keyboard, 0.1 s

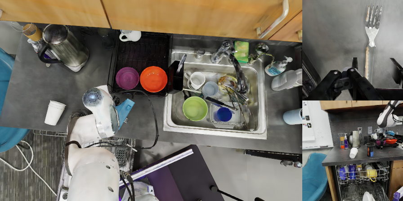R -197 934 137, 0 100 0, -49 0 -87, 52. Camera 1123, 0 98 21, 100 0 0

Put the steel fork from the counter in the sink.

> a1 f2
